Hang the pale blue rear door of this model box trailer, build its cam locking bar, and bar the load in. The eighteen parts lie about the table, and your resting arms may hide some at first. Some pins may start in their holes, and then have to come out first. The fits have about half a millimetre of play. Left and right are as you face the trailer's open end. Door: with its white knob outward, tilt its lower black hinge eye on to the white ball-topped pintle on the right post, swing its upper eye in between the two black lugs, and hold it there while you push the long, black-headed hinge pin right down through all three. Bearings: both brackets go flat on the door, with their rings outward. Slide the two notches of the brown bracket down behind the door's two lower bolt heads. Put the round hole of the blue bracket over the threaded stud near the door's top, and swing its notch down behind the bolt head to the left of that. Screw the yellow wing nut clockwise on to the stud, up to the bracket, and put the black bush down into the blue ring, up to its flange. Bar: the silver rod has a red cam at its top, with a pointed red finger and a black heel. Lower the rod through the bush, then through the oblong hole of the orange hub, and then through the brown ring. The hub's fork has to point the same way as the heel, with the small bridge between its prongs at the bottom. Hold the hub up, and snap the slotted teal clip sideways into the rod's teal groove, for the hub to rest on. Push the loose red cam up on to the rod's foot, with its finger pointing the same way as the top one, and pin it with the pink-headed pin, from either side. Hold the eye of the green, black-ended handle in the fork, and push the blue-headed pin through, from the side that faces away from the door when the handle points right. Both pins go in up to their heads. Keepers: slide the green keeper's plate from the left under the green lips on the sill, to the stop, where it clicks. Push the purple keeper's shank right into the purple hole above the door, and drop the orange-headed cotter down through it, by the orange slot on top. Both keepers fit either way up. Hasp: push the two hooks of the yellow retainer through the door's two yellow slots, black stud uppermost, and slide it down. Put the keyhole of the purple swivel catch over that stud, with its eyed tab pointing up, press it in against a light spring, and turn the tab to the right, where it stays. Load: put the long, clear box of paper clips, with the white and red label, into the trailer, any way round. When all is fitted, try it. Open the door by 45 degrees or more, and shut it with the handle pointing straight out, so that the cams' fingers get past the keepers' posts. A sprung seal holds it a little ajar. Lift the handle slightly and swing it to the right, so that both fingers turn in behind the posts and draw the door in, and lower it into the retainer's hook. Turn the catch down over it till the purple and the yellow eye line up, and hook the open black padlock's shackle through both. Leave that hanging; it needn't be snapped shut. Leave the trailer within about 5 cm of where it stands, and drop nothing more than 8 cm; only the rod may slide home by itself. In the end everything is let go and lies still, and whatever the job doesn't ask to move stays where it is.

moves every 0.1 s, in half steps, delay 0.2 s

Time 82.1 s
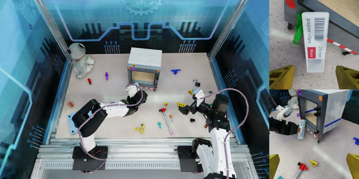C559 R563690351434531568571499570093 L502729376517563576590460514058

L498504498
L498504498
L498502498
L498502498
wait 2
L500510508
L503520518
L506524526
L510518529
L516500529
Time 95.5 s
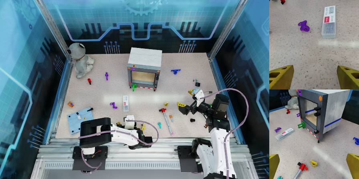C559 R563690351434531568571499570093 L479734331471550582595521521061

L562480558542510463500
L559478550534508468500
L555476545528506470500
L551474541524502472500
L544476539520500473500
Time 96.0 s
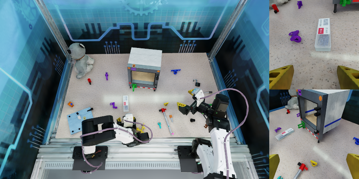C559 R563690351434531568571499570093 L480738339479539589598512518061

L542474537520500475500
L538476536518500475500
L538474534519500477500
L538470530518498475500
L538468524518498475500
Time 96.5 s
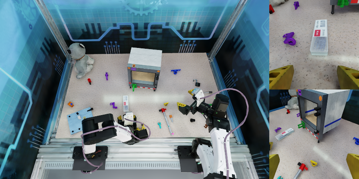C559 R563690351434531568571499570093 L481740343480539590598511517061

L537468522518498475500
L533468520519498477500
L533466518517496477500
L533466518517496477500
L531468518517496477500
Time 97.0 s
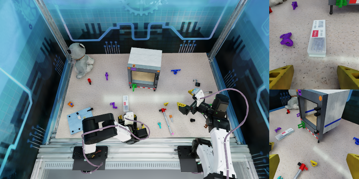C559 R563690351434531568571499570093 L482740344481538591598510516061

L531472516515498479500
L527478512511498481500
L518486507505500488500
L510492503502500494500
hold
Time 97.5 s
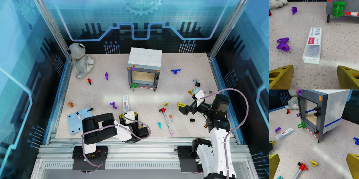C559 R563690351434531568571499570093 L485736346483533593598500518061

hold
hold
L489510511498508500500
L481520521498514500500
L475526524498518500500
L491520525498520496500
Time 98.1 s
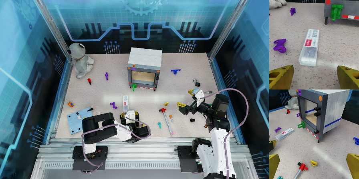C559 R563690351434531568571499570093 L483737348483532593598501517061

L513512523497522490500
L517512521497520490500
L513520515496518494500
L510522505494516498500
L508522506494514498500
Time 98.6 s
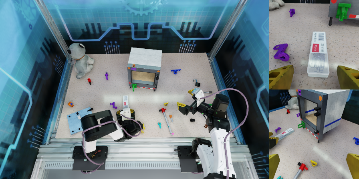C559 R563690351434531568571499570093 L480739353488531594599500513061

L508522506494512498500
L504526508494510500500
L502526506494510500500
L504522502494510500500
L506518496494510498500
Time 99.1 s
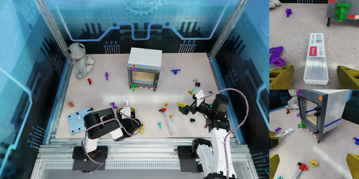C559 R563690351434531568571499570093 L480740356491531595599499510061

L506518494494510498500
L506520492492510500500
L504520492492510500500
L502518492494508500500
L502514494496504500500
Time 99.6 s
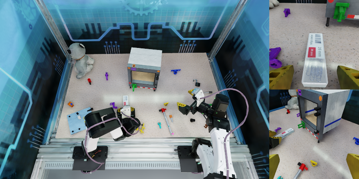C559 R563690351434531568571499570093 L481740356492531595600499508061

L502506498
hold
hold
hold
hold
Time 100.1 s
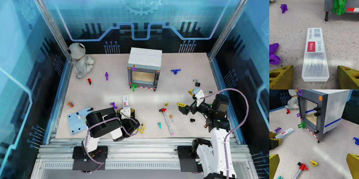C559 R563690351434531568571499570093 L481742355495534594600500506061

L502498500500500498494
L502498500500500498494
L502498500500500498488
L502498500500500500488
L500498500500500500488
L502498500500500500488
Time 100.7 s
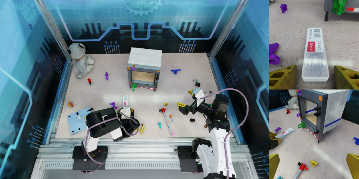C559 R563690351434531568571499570093 L481742355495534594600500506049

L502498500500500500488
L500498500500500500488
L500498500500500500488
L500498500500500500494
L500498500500500500494
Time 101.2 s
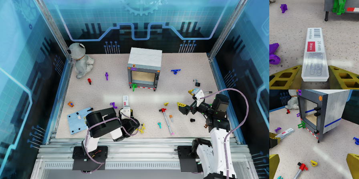C559 R563690351434531568571499570093 L481742355495534594600500506035

L500498500500500500494
L500498500500500500504
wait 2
L500476500
L500454500
L500434500
L498430500
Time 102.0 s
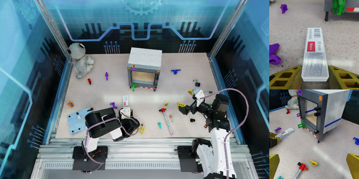C559 R563690351434531568571499570093 L481741355495534594600500506035

L498460500
L498486500498500506500
L500506500496500506500
L500506500
L502504502
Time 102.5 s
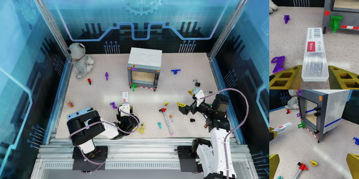C559 R563690351434531568571499570093 L481731355495534594600498506035

L504500502
L504498504
L504498504
L504500502
hold
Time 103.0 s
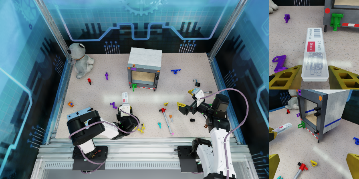C559 R563690351434531568571499570093 L480731355495534594600500505035

hold
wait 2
L504470500
L508436498500502500500
L534402498502508500500
L554384497502514498500
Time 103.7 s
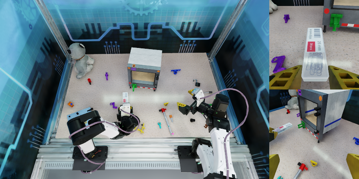C559 R563690351434531568571499570093 L481729355495535594600500505035

L572430494498522504500
L577480489495526512500
L575516487495528516500
L554524491495522516500
L547514509498518508500
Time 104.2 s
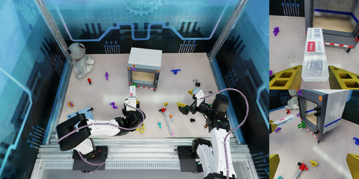C559 R563690351434531568571499570093 L495715356505533594600495496035

L542496526502514500500
L546490535504512498500
L536488532506510498500
L526486532506506498500
L518486529506506496500
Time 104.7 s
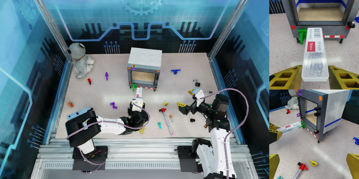C559 R563690351434531568571499570093 L501719358511536593599500488035

L516484529504504496500
L514484527504504496500
L514486525504504498500
L512488525506504498500
L512490525506504498500
